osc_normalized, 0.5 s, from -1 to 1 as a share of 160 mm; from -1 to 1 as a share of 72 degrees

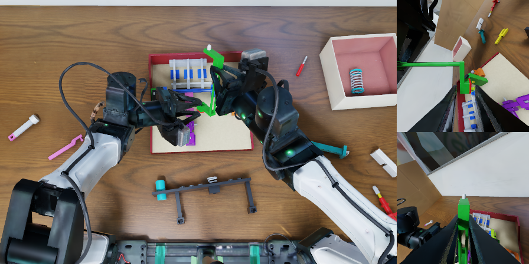R 369 -17 287, 83 53 -18, 44 -82 -37, 16. L 330 29 179, 25 -93 -27, -55 9 -83, 32. Camera 24 27 900, 32 0 -95, 0 -100 0

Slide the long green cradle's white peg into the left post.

[-0.129, -0.080, 0.054, -0.017, -0.025, 0.020, 1.00, -0.009, 0.131, 0.158, -0.061, 0.283, 0.052, 0.17]
